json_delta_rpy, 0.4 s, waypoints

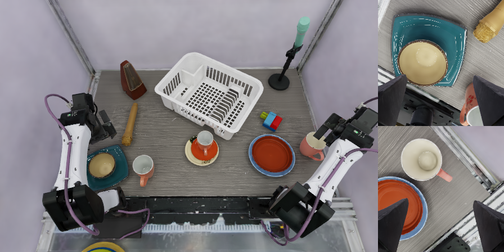R 185 -485 208, 44 -42 -79, -70 -71 0, 88. L 222 376 179, 31 27 -91, 56 -83 -6, 88. Camera -168 14 966, 50 2 -87, 0 -100 -2

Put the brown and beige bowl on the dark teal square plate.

{"right": {"position": {"x": -0.2, "y": 0.2, "z": -0.3}, "rotation": {"roll": 0.1, "pitch": 0.3, "yaw": 0.4}, "grip": 1.00}, "left": {"position": {"x": 1.7, "y": -0.9, "z": 10.9}, "rotation": {"roll": -0.5, "pitch": -1.4, "yaw": -1.0}, "grip": 1.00}}
